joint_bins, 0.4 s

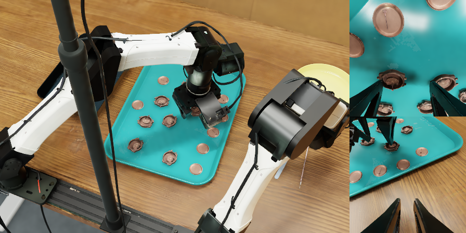R joints -24 115 66 -48 -55 -94, 347 -254 62, 28 77 -58, 93 -37 -5, 14. L joints -45 143 126 -76 -4 79, 345 -77 42, 2 8 -100, -81 58 3, 58. Camera -343 -303 999, 55 22 -81, 38 -93 0

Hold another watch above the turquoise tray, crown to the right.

128 128 128 128 129 129 37 127 139 145 120 118 133 158
